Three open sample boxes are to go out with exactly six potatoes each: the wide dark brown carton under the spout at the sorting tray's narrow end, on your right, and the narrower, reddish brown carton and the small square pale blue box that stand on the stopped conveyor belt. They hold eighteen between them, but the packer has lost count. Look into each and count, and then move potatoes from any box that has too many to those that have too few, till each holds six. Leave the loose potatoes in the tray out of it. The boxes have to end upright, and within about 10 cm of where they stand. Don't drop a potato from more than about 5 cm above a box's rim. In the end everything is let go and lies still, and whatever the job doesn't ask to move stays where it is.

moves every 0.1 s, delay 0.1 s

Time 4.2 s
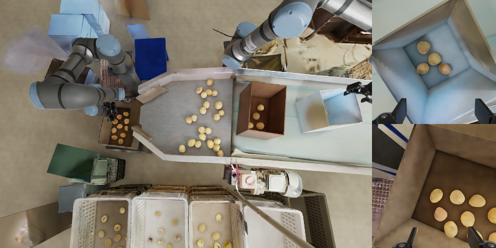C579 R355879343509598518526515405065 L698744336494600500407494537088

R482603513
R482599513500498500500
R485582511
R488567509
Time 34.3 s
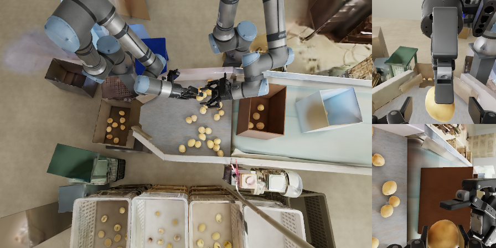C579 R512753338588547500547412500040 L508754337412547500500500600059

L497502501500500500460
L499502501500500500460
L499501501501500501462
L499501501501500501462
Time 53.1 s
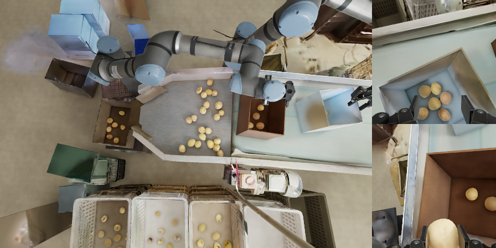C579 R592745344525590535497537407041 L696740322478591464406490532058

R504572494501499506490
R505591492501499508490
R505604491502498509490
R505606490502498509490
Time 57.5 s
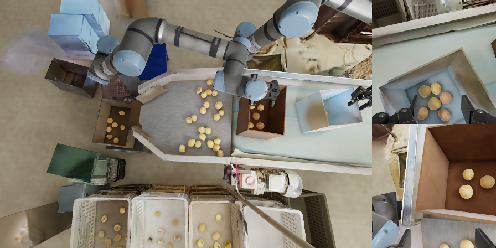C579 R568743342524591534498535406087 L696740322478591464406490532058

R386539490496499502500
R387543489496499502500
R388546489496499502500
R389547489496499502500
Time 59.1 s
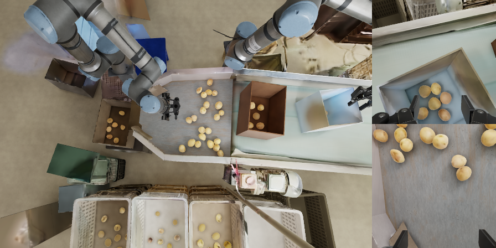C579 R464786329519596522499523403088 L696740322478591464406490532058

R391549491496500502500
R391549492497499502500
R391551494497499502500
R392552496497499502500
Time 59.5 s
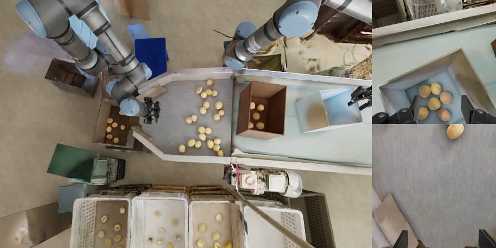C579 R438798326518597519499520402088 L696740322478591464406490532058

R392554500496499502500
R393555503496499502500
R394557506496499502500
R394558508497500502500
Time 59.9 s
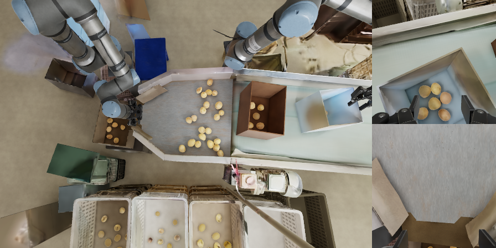C579 R412811325516597516500516401088 L696740322478591464406490532058

R395558510497500503500
R395559511497500503500
R396559511497499503500
R396559512497499502500
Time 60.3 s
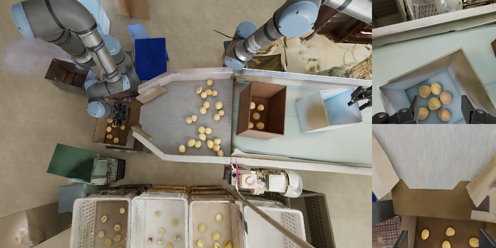C579 R387824326515598513499513401088 L696740322478591464406490532058

R399558512497499502500
R401556512497499502500
R416548510498499502500
R431540508
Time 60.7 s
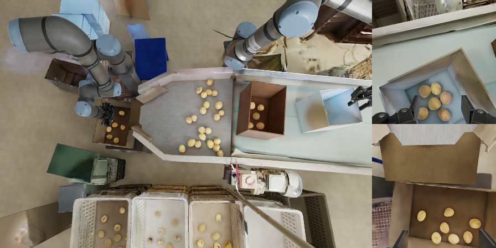C579 R364838328513599511500511401088 L696740322478591464406490532058

R453527506
R471517504
R484510502
R491506501
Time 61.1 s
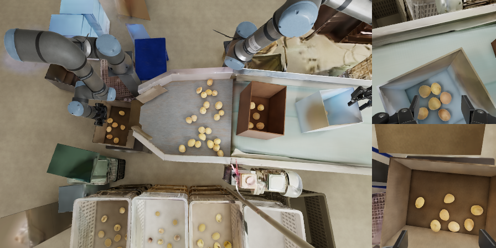C579 R353844329513599510501510400088 L696740322478591464406490532058

R495503500
R497502500
hold
hold
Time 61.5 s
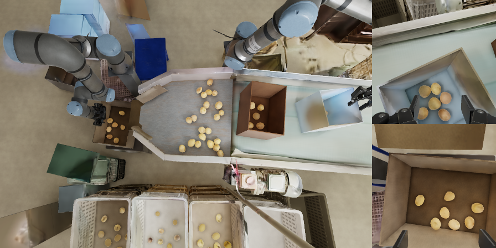C579 R352845329512599510501510401088 L696740322478591464406490532058

hold
hold
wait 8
R495510500499500500477
R490520499499499500477
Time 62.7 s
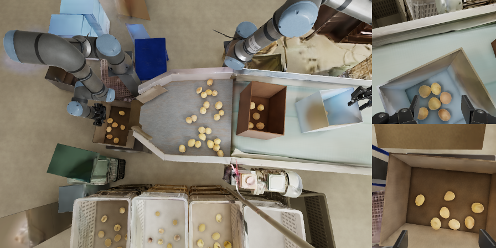C579 R352844329512599510501510401088 L696740322478591464406490532058

R485542500499498500477
R480561500
R481580500499498500491
R482593501
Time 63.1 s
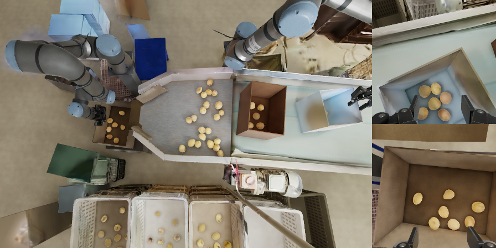C579 R348855329512599509502509400064 L696740322478591464406490532058

R484601502
R486606503
R487609503
R488610504
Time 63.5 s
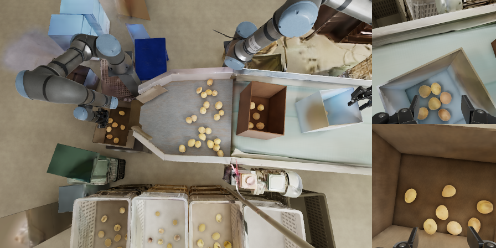C579 R345878328512599509503509400064 L696740322478591464406490532058

R489606504
R489602504
R491585504
R493570504
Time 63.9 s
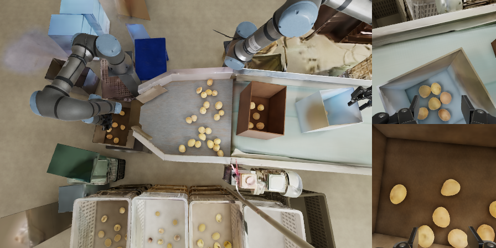C579 R342903329512599509503509400064 L696740322478591464406490532058

R495548503
R497530503
R498517502
R498509502
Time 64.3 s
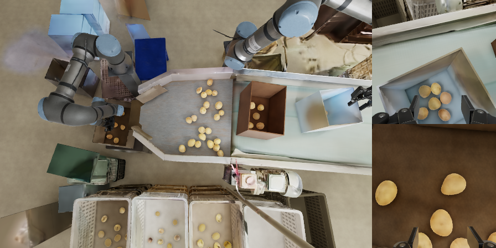C579 R341914329512599509503509400064 L696740322478591464406490532058

R498505501
R499503501
R499502501
hold
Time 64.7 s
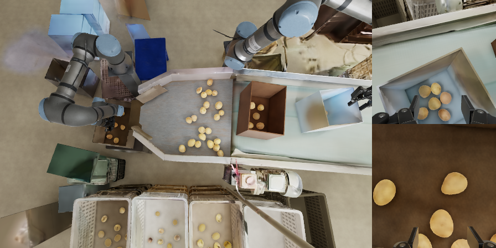C579 R341915329512599509503509400064 L696740322478591464406490532058

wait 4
R501510500
R501520501
R501529501
R501533501
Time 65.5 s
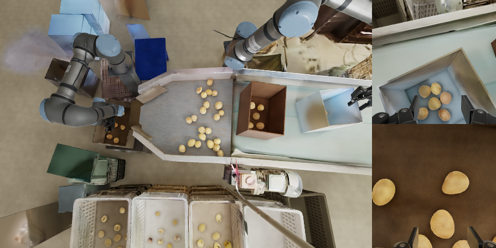C579 R341918330512599509503509400064 L696740322478591464406490532058

R501534501
R501533500
R501524500500500500460
R500517500500500500460
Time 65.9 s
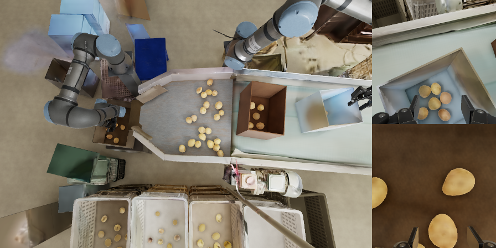C579 R341926330512599509503509400064 L696740322478591464406490532058

R500509500500500500460
R500505500
R500502500500500500460
R500501499500500500461
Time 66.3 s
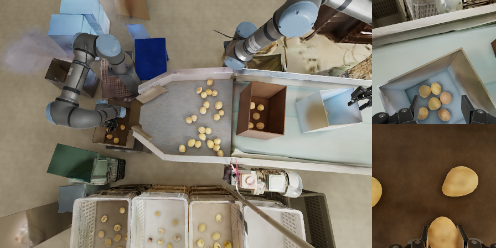C579 R341928330512599509503509400039 L696740322478591464406490532058

R500489500500500500462
R500478500500500500462
R502453499
R503432498
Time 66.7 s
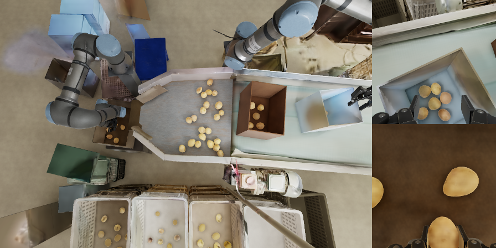C579 R341925330512599509503509400039 L696740322478591464406490532058

R507413498
R510401498
R513394498
R515390498
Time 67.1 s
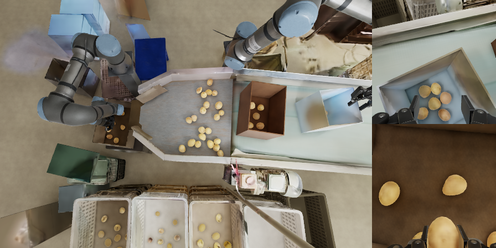C579 R343905329512599509503509400039 L696740322478591464406490532058

R516389499
R517388499
R517388499
R518388500
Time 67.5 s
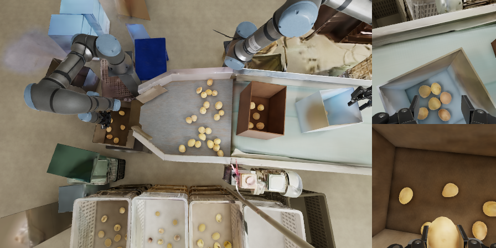C579 R346878329512599509503509400039 L696740322478591464406490532058

R517392500
R517395500
R514412501
R512428501
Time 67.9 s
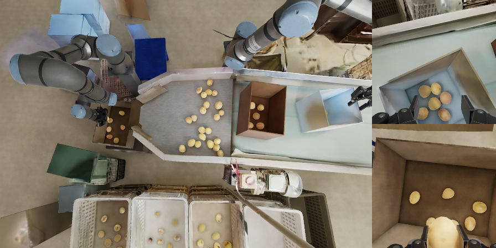C579 R350853328512599509503509400039 L696740322478591464406490532058

R509451501
R506470501
R504483501
R503492501
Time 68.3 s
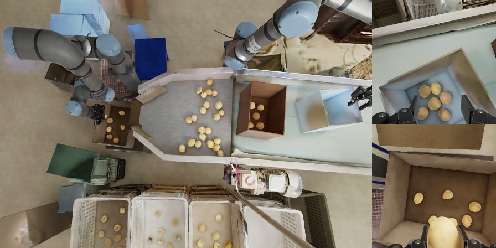C579 R351842328512599509503509400039 L696740322478591464406490532058

R502496501
R502498501
R502498500
hold
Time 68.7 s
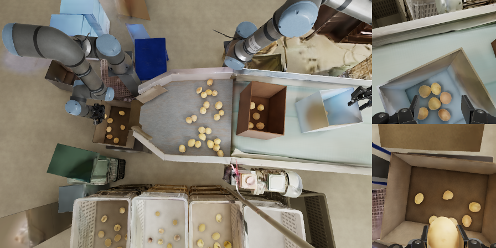C579 R352841329512599509503509400039 L696740322478591464406490532058

hold
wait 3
R511495499
R522488498500500499490
R545476496501500498490
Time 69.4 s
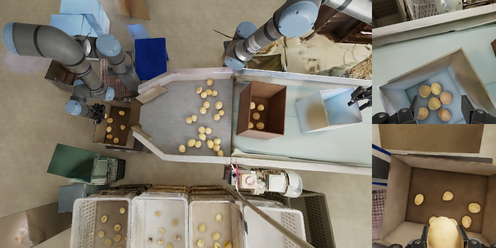C579 R353840328512599509503509400039 L696740322478591464406490532058

R564465495
R582455494501499497490
R593449493501499496490
R600446493501499496490
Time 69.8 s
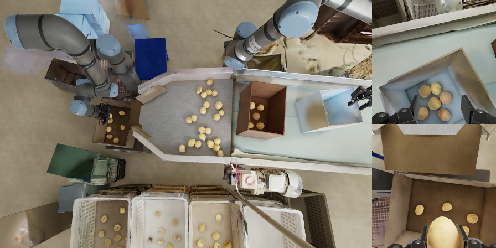C579 R369831327514599510503509400039 L696740322478591464406490532058

R603444493502499496490
R605443493502499496490
R605443493502499496490
R607443493501499496490
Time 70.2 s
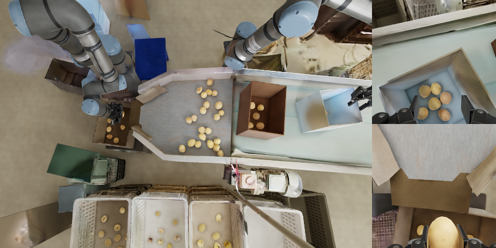C579 R394818326517598511504511401039 L696740322478591464406490532058

R607443494501499496490
R608444495501499496490
R609445497502499496490
R610446498502499496490
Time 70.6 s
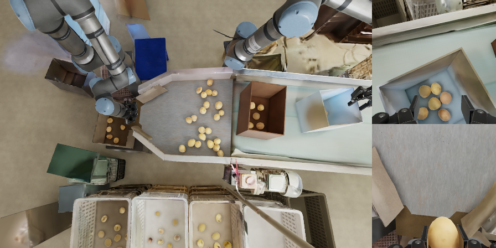C579 R419805325520597512506512401039 L696740322478591464406490532058

R610448500502499496490
R611449501501499496490
R611450502501499496490
R612450502501499496490
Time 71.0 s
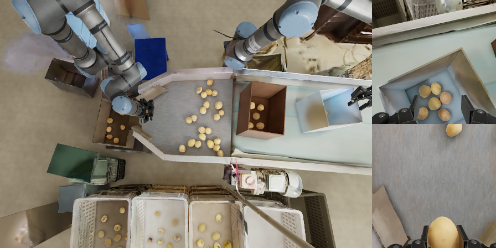C579 R445792325523596514507513401039 L696740322478591464406490532058

R612451503501499496490
R612452503502499496490
R612452503502499496490
R612452503502499496490
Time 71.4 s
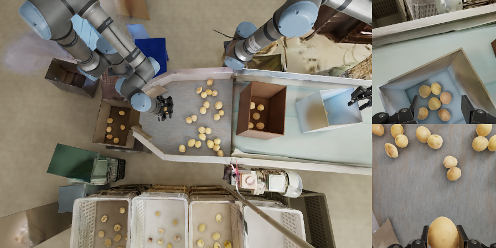C579 R472780326526595515508514401039 L696740322478591464406490532058

R612453503502499496490
R612453503502499496490
R612453503501499496490
R612453503501499496490
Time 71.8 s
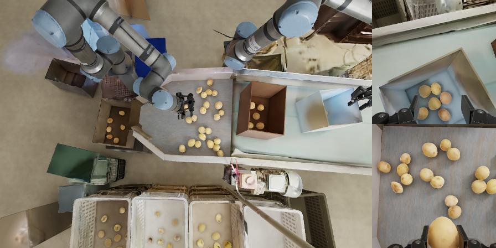C579 R499769327530594517509515402039 L696740322478591464406490532058

R612453503501499496490
R612453503501499496490
R612453503502499496490
R612455503502499496490
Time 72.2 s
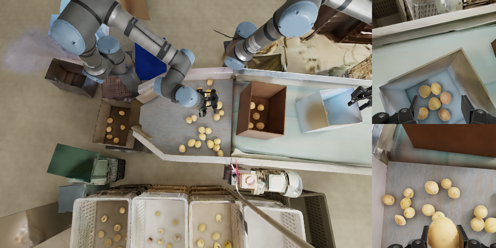C579 R525757328533593518511515402039 L696740322478591464406490532058

R613456503502499496490
R614462502502499496490
R616467502501499497490
R618475501501499497490
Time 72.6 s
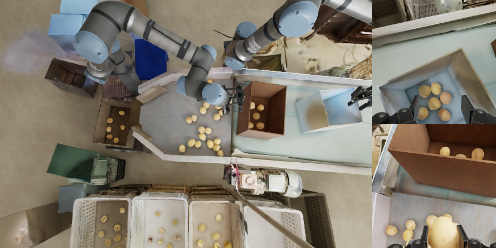C579 R553747329536591520512517402039 L696740322478591464406490532058

R619483501501499497490
R616492500501499496490
R613499500502499496490
R595504500502499497490
